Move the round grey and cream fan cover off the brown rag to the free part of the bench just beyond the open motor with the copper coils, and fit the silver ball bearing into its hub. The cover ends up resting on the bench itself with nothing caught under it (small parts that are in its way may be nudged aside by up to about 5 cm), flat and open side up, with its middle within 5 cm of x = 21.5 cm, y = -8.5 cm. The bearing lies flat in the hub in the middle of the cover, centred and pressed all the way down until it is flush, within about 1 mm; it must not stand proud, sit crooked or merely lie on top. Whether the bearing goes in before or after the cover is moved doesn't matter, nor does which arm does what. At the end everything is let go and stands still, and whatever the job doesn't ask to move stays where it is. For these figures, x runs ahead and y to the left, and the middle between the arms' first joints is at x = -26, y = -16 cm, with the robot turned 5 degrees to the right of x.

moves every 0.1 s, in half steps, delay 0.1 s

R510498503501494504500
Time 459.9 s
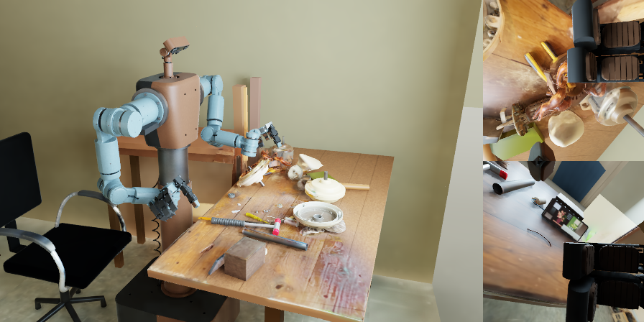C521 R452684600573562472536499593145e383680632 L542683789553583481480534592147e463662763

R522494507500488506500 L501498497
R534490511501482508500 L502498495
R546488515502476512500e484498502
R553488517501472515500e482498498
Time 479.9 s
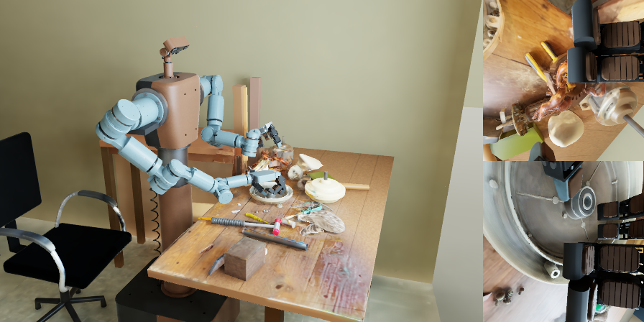C521 R537713704515599499401515503040e438661641 L542682789553583481480534592147e463662763

R503484508502500506492
R506494511503500514492
R507498508500500511492
R505498509501500508500
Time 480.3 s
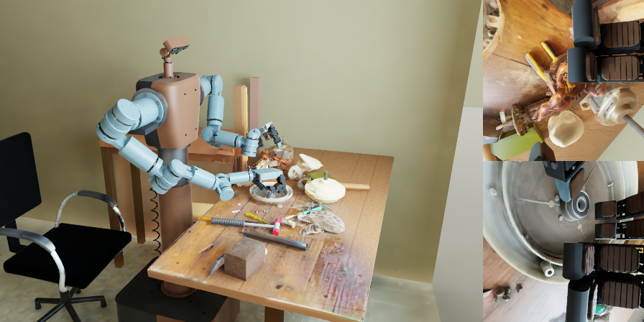C521 R537711705509600499400509504034e439660640 L542682789553583481480534592147e463662763

R501498504
hold
hold
hold
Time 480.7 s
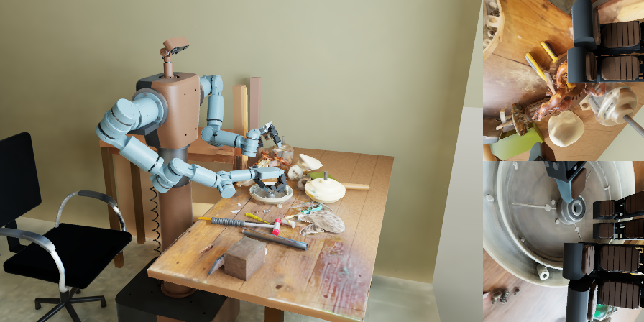C521 R538711707505600500400505503028e440659641 L542682789553583481480534592147e463662763

hold
hold
hold
hold
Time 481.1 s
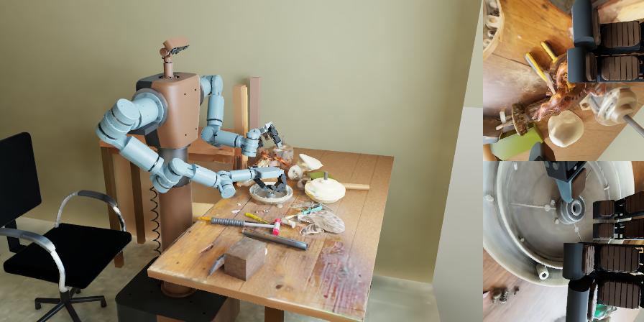C521 R538710707506600500400506503028e440659641 L542682789553583481480534592147e463662763

hold
R500508500500500500481
R500514500499500498481
R501516497
R500512500
R500510500
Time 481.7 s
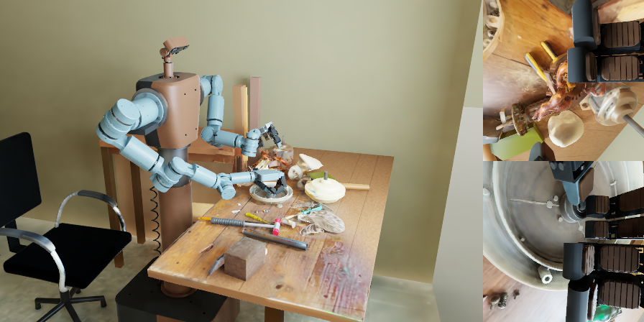C521 R538713706506600500400506504008e440659642 L542682789553583481480534592147e463662763

R500510500
R499510498
R499510498
R499510498
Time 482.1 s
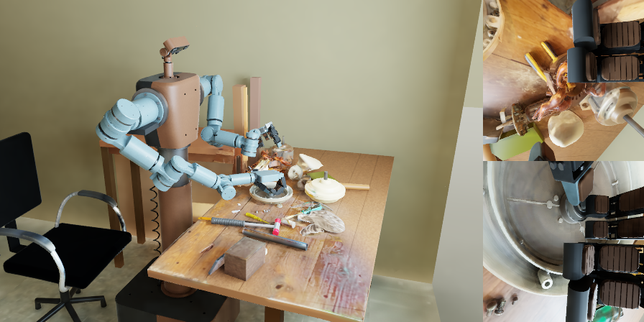C521 R538714707507600501400506504008e440658645 L542682789553583481480534592147e463662763

R497510499
R498504501
hold
hold
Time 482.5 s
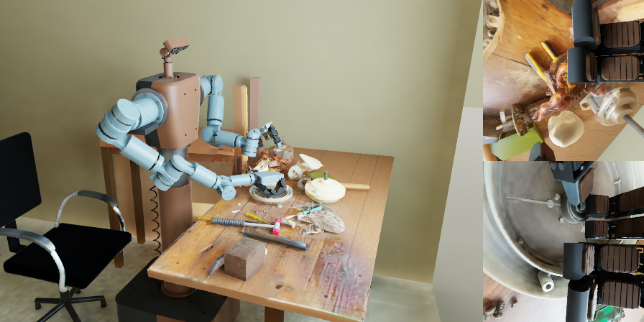C521 R538715707507600500400507504008e440658646 L542682789553583481480534592147e463662763

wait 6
R500492500
R500482500
R499472498503500501531
R499466498503500501531
R500470500503502501537
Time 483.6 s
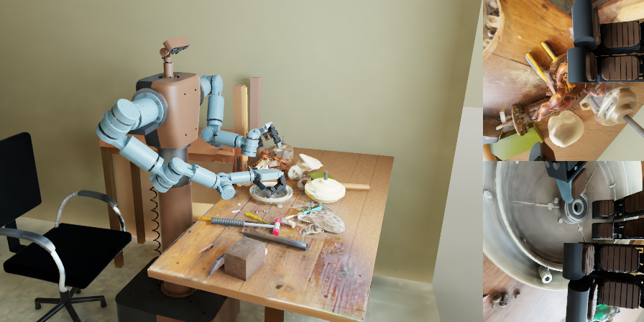C521 R538713706506600499400506503026e440659642 L542682789553583481480534592147e463662763

R500476500503502501527
R499488503502500499510
hold
hold
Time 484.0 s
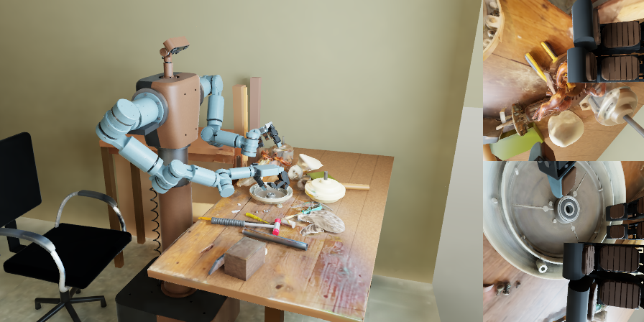C521 R538707706506600500400506504062e439661638 L542682789553583481480534592147e463662763

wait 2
R496484495
R494468489
R480454480503500501511
R468442469503500501511
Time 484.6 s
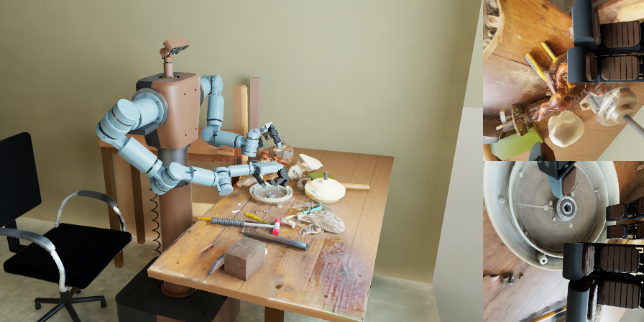C521 R536702704507600498400507503065e436663635 L542682789553583481480534592147e463662763

R459450462505500502526
R451462458505500502523
R454472461505502502522
R461478469503502501515
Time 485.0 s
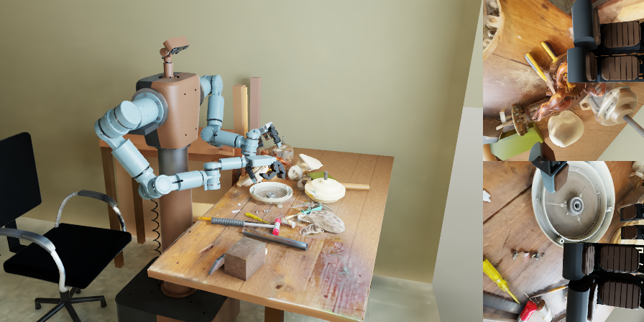C521 R529693697507600498400507503093e426671628 L542682789553583481480534592147e463662763

R473482478503500501513
R481488483503500501508
R490494491
hold
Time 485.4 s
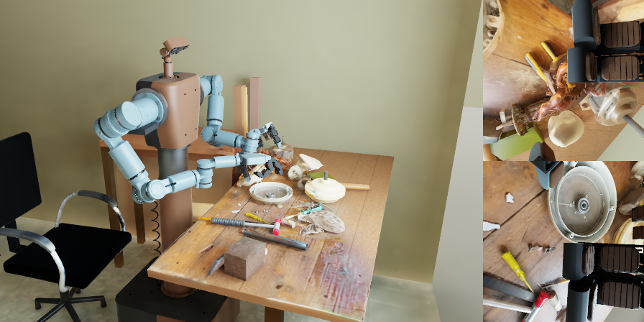C521 R522689691506600499400506504113e421673623 L542682789553583481480534592147e463662763

hold
hold
hold
hold
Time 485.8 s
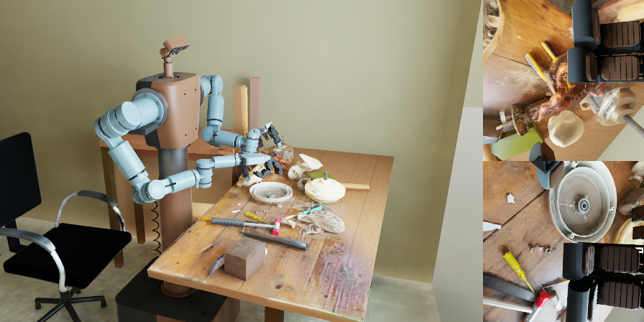C521 R522689691506600500400506504113e421673622 L542682789553583481480534592147e463662763

hold
hold
hold
hold
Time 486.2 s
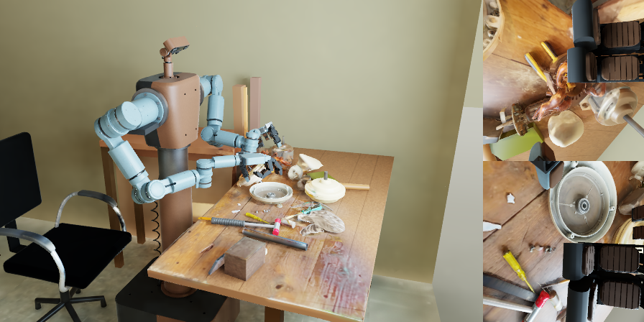C521 R522689691506600500400506504113e421673622 L542682789553583481480534592147e463662763

hold
hold
hold
hold
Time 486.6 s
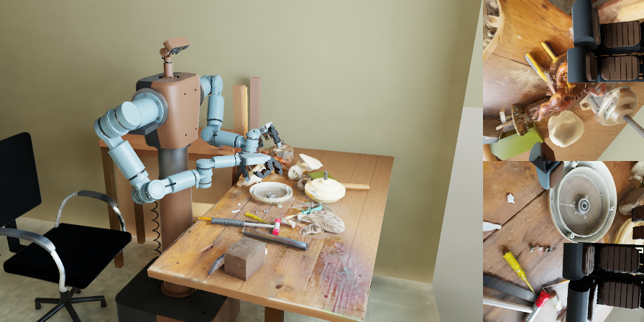C521 R522689691506600500400506504113e421673622 L542682789553583481480534592147e463662763

done
